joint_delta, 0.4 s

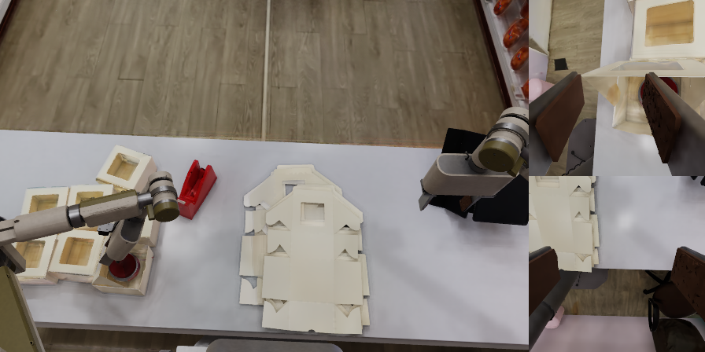R joints 25 38 -105 -68 -105 -126, 422 -367 431, -2 1 -100, 3 -100 -1, 84. L joints 11 53 -108 -87 125 -159, 334 411 231, -31 54 -78, 94 4 -34, 44. Camera 17 19 1284, 47 1 -88, 5 -100 2

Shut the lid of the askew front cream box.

L490472490501504522499
